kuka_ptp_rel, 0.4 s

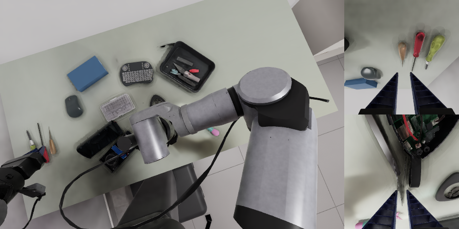R joints -64 -52 88 -120 -51 83 -102, 249 -198 14, 4 -15 -99, 97 23 0, 20. L joints 10 23 4 -135 21 86 -101, 319 287 73, 44 -1 -90, 0 100 -1, 26. Camera 214 -191 702, 11 -4 -99, -33 -94 0

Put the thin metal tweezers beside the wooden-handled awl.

R: PTP_REL {A1 0.00, A2 0.00, A3 0.10, A4 0.00, A5 0.13, A6 -0.05, A7 -0.29}
R: GRIP(0.0)
L: GRIP(25.7)
